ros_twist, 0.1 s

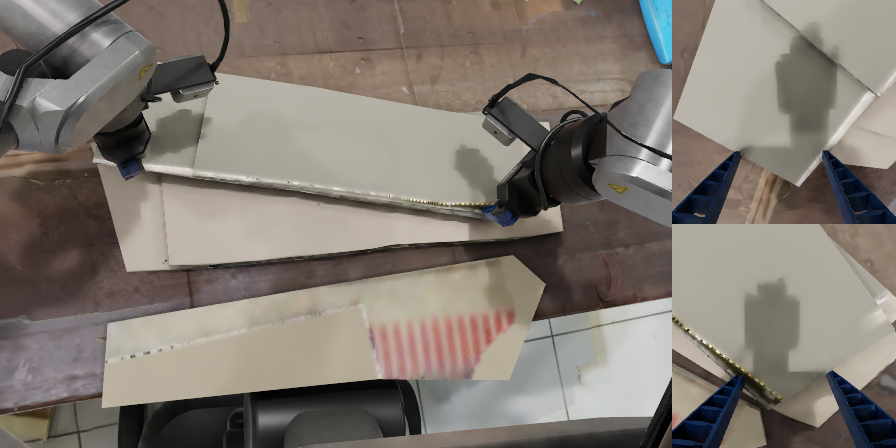R 315 -228 51, 4 1 -100, 68 -73 2, 79. L 381 275 52, 2 -5 -100, -91 -41 0, 79. Camera 159 202 845, 14 -23 -96, -4 -97 23

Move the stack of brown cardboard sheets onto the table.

right_twist: {linear: {x: 0.036, y: -0.009, z: 0.000}, angular: {x: 0.00, y: 0.05, z: 0.08}}
right_gripper: {position: 0.076}
left_twist: {linear: {x: 0.018, y: -0.005, z: 0.005}, angular: {x: 0.00, y: 0.00, z: 0.00}}
left_gripper: {position: 0.076}
